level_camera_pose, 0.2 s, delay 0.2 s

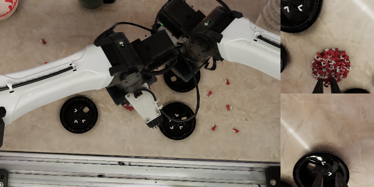R 116 819 276, -9 99 7, 69 1 73, 20. L -4 807 213, 9 99 4, -84 10 -53, 13. Camera 860, 1 97 24, 100 -1 0
R529705319491599507569501573020 L499702303509599504416510447013

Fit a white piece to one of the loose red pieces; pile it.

R531706317496600504567500574020 L495706302499600500414499448011
